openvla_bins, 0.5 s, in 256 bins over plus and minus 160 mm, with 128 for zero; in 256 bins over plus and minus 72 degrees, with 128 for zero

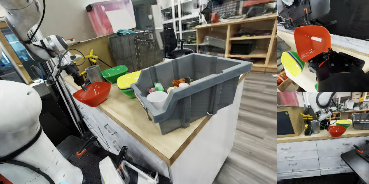R -345 -21 816, 49 86 17, -60 19 77, 3. Camera 357, -22 -86 -46

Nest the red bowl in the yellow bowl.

127 101 111 128 128 128 0
